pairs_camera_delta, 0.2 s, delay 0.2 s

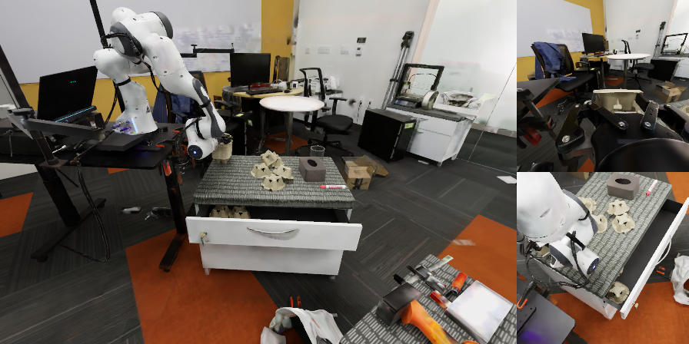R -216 -208 1296, 17 -36 92, 98 17 -11, 88. Camera 598, 0 -88 -47

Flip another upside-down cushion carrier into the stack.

position x=+0 y=+24 z=-7 rotation rx=+0.4 ry=-1.0 rz=-0.4
